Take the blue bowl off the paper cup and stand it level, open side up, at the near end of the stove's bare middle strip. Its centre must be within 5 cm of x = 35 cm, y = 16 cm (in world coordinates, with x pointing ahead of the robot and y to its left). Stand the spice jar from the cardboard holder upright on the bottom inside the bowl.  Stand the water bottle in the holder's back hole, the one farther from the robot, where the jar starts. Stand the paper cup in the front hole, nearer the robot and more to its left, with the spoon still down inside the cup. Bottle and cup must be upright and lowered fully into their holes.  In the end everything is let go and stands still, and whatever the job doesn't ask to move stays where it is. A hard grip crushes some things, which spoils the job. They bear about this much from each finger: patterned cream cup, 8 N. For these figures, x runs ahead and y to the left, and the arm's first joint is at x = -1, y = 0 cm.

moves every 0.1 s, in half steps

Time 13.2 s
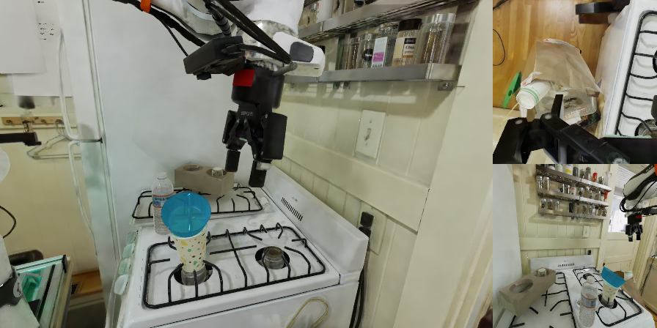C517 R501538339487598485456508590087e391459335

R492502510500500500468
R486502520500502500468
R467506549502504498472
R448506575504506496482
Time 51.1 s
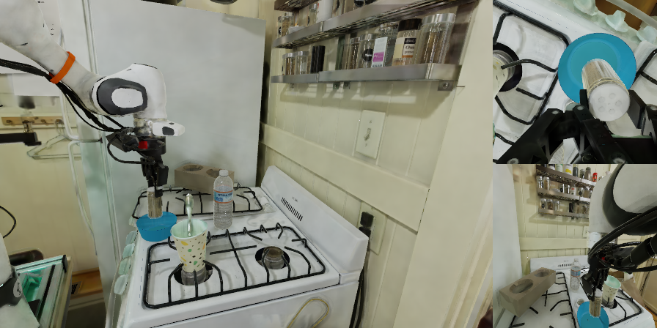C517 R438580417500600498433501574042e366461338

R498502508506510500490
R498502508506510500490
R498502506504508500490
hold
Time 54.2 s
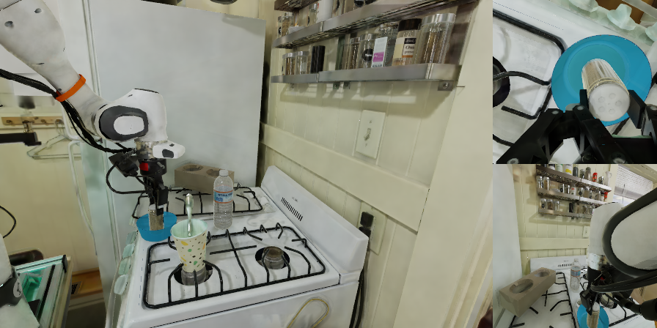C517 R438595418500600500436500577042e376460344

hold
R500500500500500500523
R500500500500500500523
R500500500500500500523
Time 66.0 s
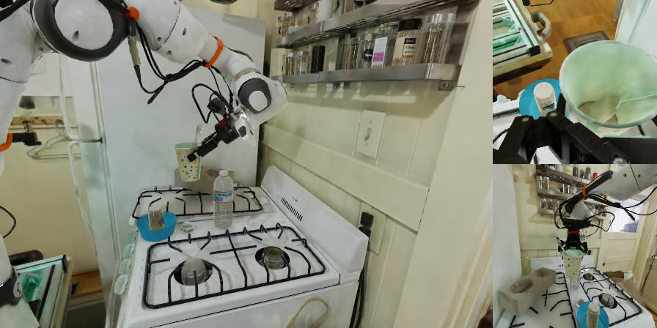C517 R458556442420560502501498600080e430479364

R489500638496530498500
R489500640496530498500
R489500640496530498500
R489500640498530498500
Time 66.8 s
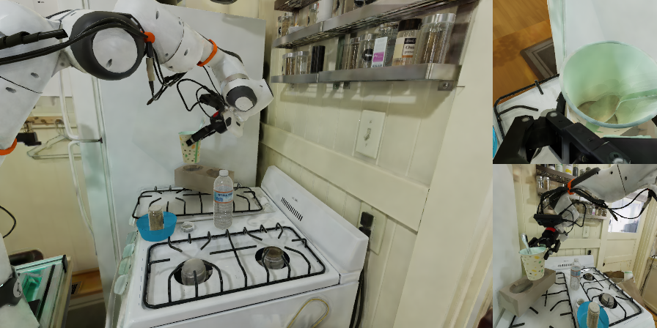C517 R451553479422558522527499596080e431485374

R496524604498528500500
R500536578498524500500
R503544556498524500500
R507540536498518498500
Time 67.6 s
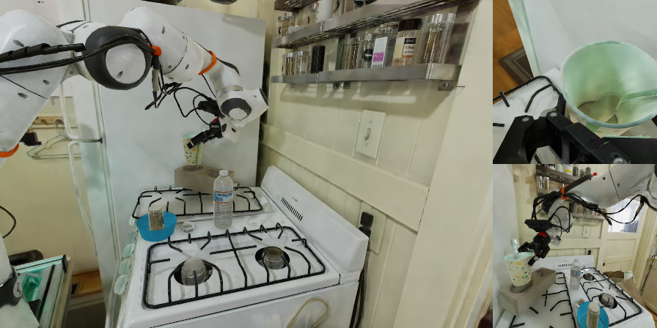C517 R450559492424557532539500592080e432489378

R500512504496508496500
R500512504498508496500
R498510502498506496500
R496504500
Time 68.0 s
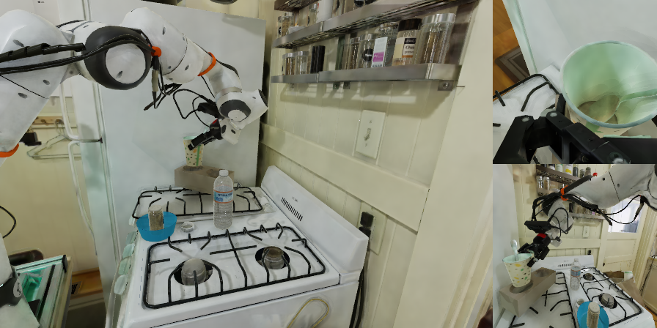C517 R451561493426558533541500591080e431488378

R494498498
R496494496
R498494496
R500496496
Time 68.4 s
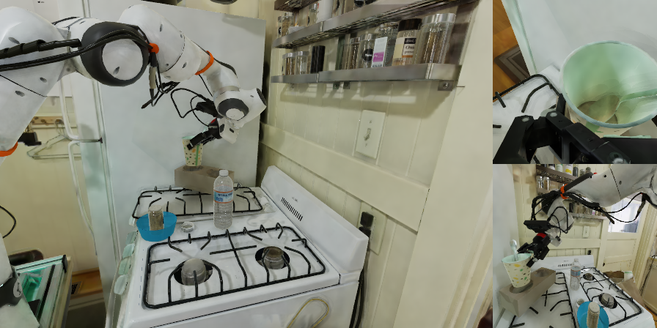C517 R450560492427559534542500591080e430487378

hold
hold
R504504500
R504502500
R504502500
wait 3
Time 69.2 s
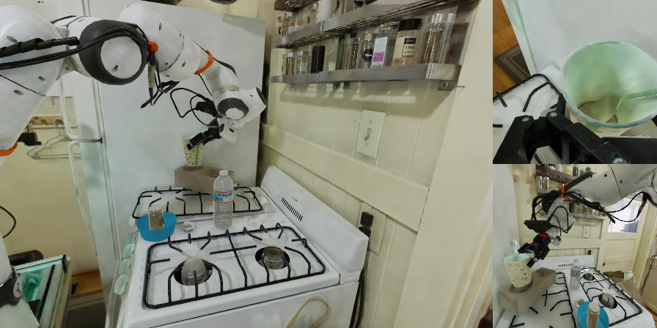C517 R450560492427559534542500591080e430487377

hold
R498510500
R496518496
R496534496
R496546498
R500560500
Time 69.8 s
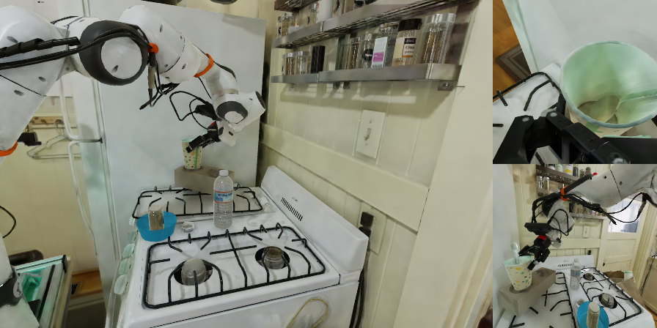C517 R450564491427559533543502590080e430487378

R502570502
R504576504
R504578504
R502572504
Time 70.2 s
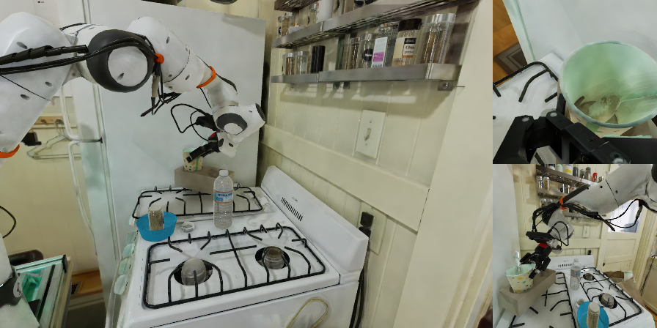C517 R450574491427559534543502590080e432490379

R500564506
R500546506
R500534506
R500520506
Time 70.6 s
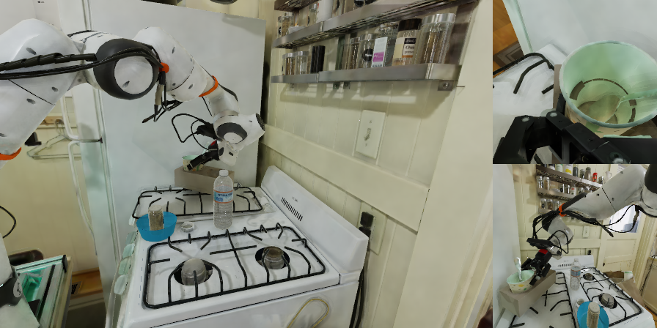C517 R450581491426558534543502590080e434493380

R498512506
R498508506
R498506506
R498506506
R498506506
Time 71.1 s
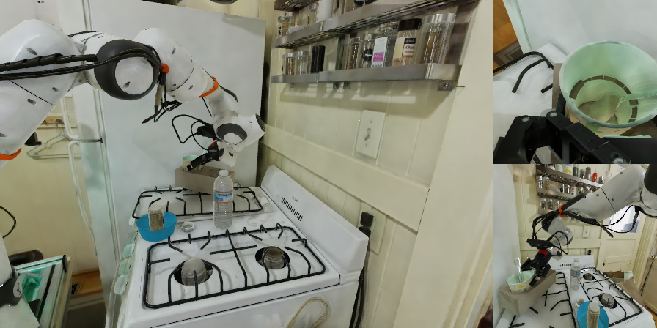C517 R450581491426559534543501590080e434493380

R500506504
R500504504
R502504502
hold
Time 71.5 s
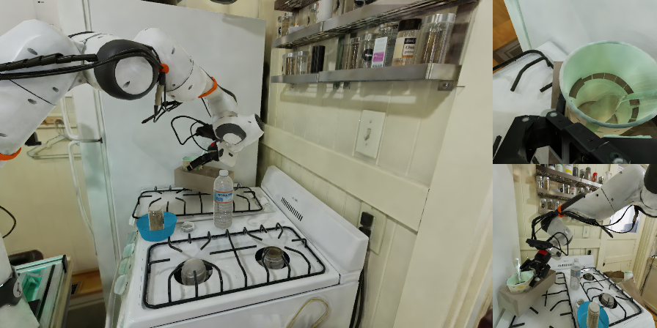C517 R450582491427559534542500591080e434493381

hold
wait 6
R500502502500498500507
R500502500500498500507
R498502500500498502505
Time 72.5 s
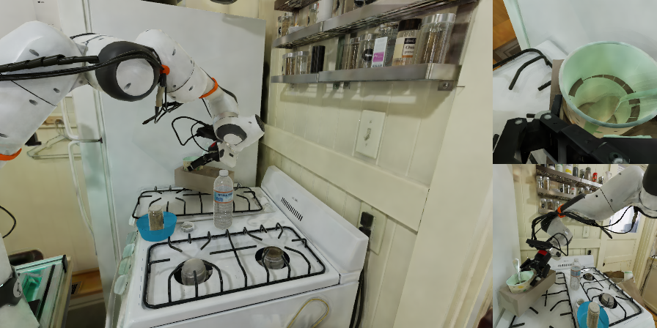C517 R451582492427559534542500591088e434494381

hold
R496498498
R496498496
R496498496
R496498496
R496498496
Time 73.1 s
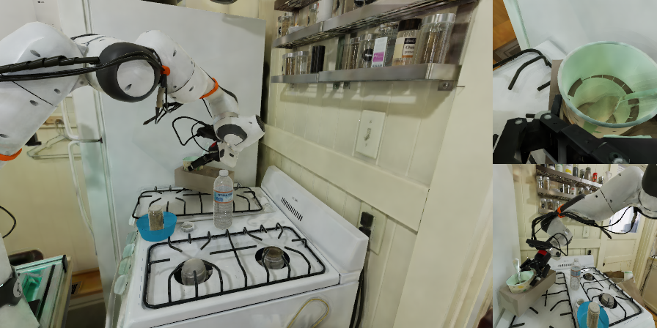C517 R451582492426559534542500591088e434494381

R498498496
R506492494
R516486490
R534472483
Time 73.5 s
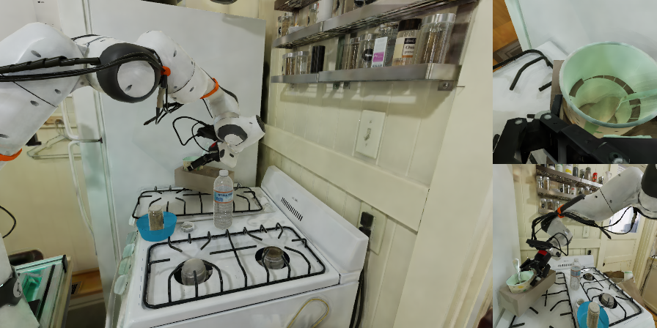C517 R450582492426558533541500591088e434494381

R551458475
R563442467498496488500
R569432462496492480500
R567422445491484464500
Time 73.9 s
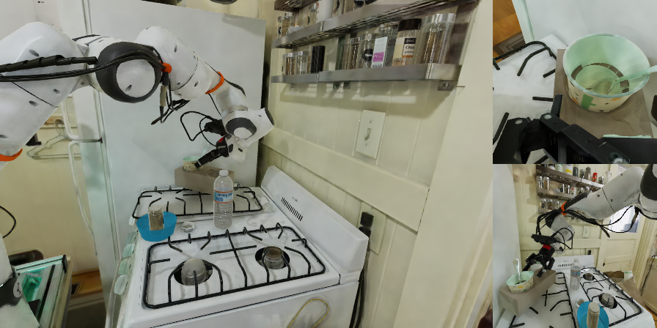C517 R460576487428562531538498592088e435493379

R564412427489480452500
R558410405487476442500
R552412389487472438500
R547414371489472438500
